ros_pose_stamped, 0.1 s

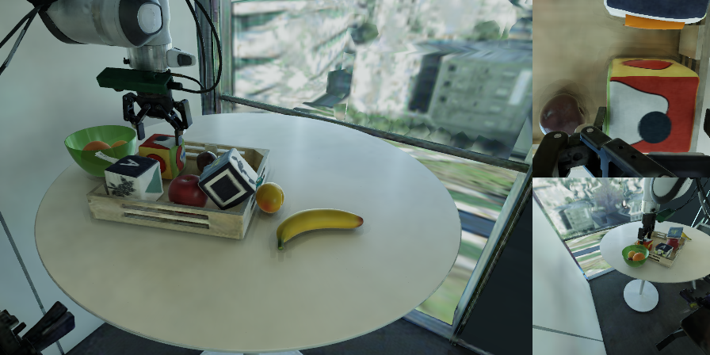R 612 179 82, -1 2 -100, -39 92 3, 88. Camera 166 -416 398, 72 48 -50, 57 -82 3
pose: {position: {x: 0.6123, y: 0.1792, z: 0.0817}, orientation: {x: 0.201, y: -0.979, z: -0.012, w: 0.002}}
gripper: {position: 0.0876}

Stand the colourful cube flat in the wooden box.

pose: {position: {x: 0.6164, y: 0.1745, z: 0.0651}, orientation: {x: 0.204, y: -0.979, z: -0.002, w: 0.000}}
